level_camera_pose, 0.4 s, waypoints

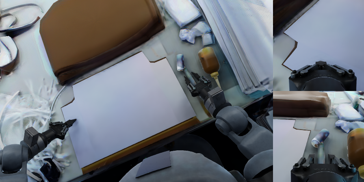R 70 885 282, -40 54 74, 88 0 47, 35. L -465 885 95, 38 76 52, 81 0 -59, 0. Camera 897, -18 95 24, 98 19 0
R517721321460554574588500547035 L384721274538576552581500441000

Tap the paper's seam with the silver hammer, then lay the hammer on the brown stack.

R517718321460554574588500547000
